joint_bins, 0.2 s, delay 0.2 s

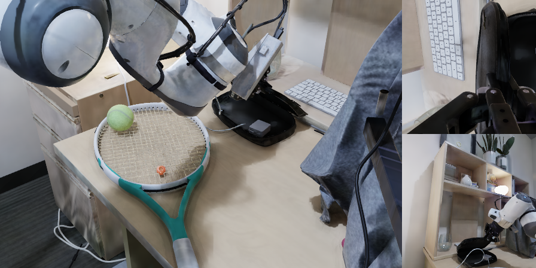R joints -11 62 4 -66 -66 168 -19, 897 -96 124, 69 -27 -68, -63 25 -74, 12. Camera 37 -460 604, 70 45 -55, 54 -84 0

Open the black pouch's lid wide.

128 128 128 128 128 128 128 0
